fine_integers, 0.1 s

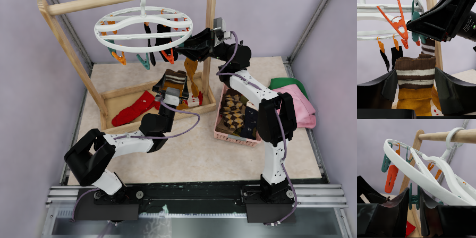R 409 36 434, -4 91 42, 97 -7 24, 19. L 349 53 346, 83 -24 50, -20 -97 -14, 70. Camera -158 16 955, 48 4 -88, 0 -100 -4
40916,3556,43436,-7602,-10455,-15770,1930,34893,5323,34638,14893,-3352,26243,7036

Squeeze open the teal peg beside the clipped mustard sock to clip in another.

40785,3586,42761,-7679,-10562,-15630,0,38484,5472,34114,14714,-5377,27423,6038
